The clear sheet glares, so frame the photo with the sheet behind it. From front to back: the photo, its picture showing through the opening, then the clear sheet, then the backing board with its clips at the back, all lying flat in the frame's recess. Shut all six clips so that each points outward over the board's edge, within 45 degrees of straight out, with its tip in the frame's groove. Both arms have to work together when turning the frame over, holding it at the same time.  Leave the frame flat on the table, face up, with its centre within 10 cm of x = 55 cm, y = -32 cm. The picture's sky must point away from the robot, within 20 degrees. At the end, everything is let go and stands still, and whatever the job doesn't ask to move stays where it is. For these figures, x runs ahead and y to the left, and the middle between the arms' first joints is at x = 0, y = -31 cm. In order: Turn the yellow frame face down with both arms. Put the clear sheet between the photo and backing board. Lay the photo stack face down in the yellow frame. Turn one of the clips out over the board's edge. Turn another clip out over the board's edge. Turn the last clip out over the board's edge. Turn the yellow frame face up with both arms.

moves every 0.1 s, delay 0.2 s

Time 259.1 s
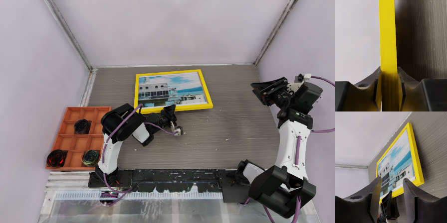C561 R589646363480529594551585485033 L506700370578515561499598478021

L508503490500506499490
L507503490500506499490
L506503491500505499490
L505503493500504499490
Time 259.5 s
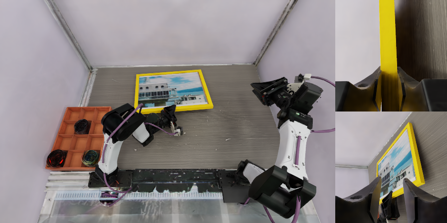C561 R589646363480529594551585485033 L506700369579514559499598479021

L503502496
L502501498
hold
hold
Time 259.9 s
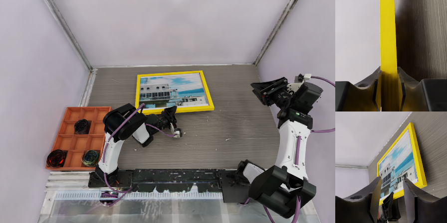C561 R589646363480529594551585485033 L507701367582513556499598480021

hold
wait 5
L499501502498499500508
L499502502
L499502503497499500514
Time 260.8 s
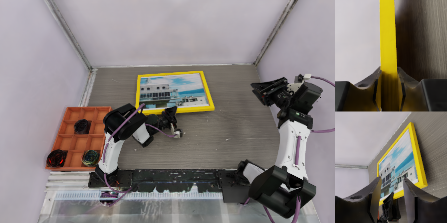C561 R589646363480529594550585484033 L508701367582513556499598480021

L499501504497500500510
L498500506495499500519
L497494509495498499510
L497492513490497498517
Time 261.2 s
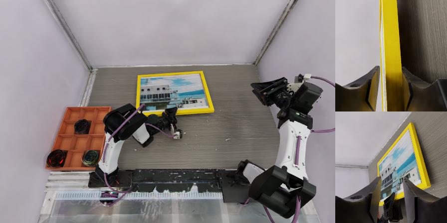C561 R589646363480529594550585484033 L508704366583517553496597474033

L496488517486496497510
L497484520484495496515
L496488521480495497509
L496491521481495497512
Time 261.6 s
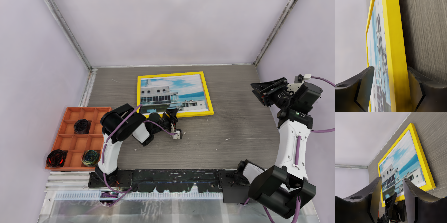C561 R589646363480529594550585484033 L509708364584526548494592461052

L495494520480495498507
L494496519481495499510
L493500518480495500506
L492502517481495501508
